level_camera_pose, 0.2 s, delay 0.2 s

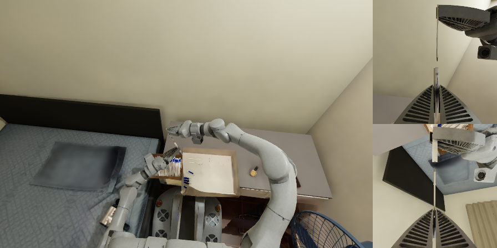R -92 913 674, -78 51 35, -45 -7 -89, 1. L -40 1053 631, 78 -20 59, 44 -49 -75, 9. Camera 1295, 1 78 62, 100 -1 0
R477728418422551535455493411001 L490763408578480559544451425009

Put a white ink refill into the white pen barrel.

R480734417422551536455493411000 L490763408578479559544451425003
